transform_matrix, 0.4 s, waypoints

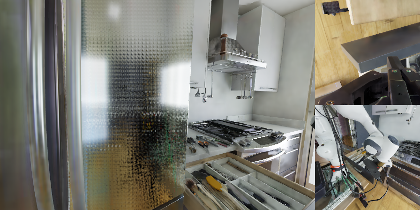R 185 -293 19, -3 35 -93, 12 93 35, 1. Camera -46 730 429, 93 -35 -9, -35 -94 3
matrix: -0.993 0.115 -0.032 0.185 0.097 0.931 0.353 -0.293 0.071 0.348 -0.935 0.019; gripper: 0.001

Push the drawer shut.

matrix: -0.995 0.092 -0.029 0.161 0.079 0.947 0.311 -0.300 0.056 0.307 -0.950 -0.025; gripper: 0.000
